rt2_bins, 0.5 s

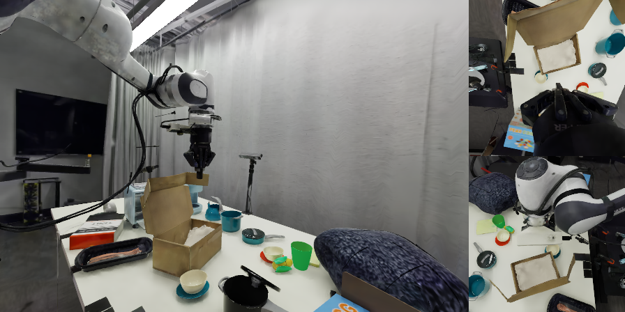R 579 135 343, 0 1 -100, 100 9 1, 0. Camera 182 -407 444, 72 69 -4, 69 -72 4

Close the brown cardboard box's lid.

0 118 174 137 129 129 151 254
